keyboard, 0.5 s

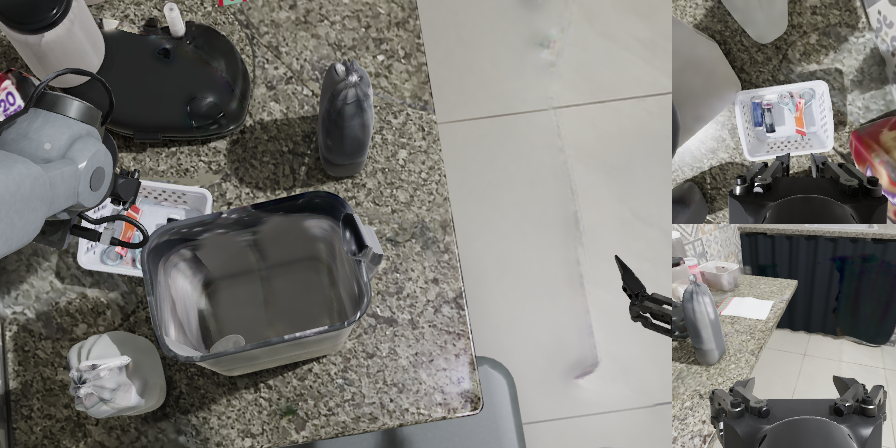R 331 1094 243, -33 54 77, 92 -2 40, 89. L -246 1170 317, 0 99 14, -96 -3 27, 25. Camera 1337, 0 97 23, 100 0 0

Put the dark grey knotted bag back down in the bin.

L> d36 r100 w11 i2 q10 z41
